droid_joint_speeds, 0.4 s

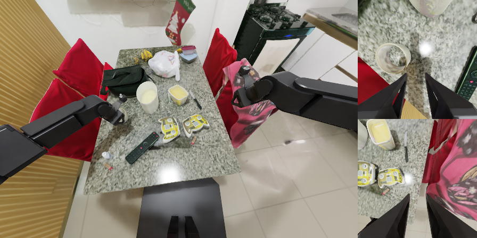R joints -59 53 81 -116 -72 -42 57, 539 -218 218, 39 14 -91, 34 -94 1, 34. L joints 26 -52 -47 89 50 -3 -66, 516 341 81, 19 -2 -98, -51 -85 -8, 39. Torso joints 53. Base. Camera 218 24 594, 52 1 -86, 2 -100 0

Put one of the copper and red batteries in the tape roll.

[0.00, 0.00, 0.00, 0.00, 0.00, 0.00, 0.00, 0.64, -0.02, -0.21, -0.18, 0.22, -0.19, -0.45, 0.04, 0.60, 0.000, 0.000, 0.000, 0.000]
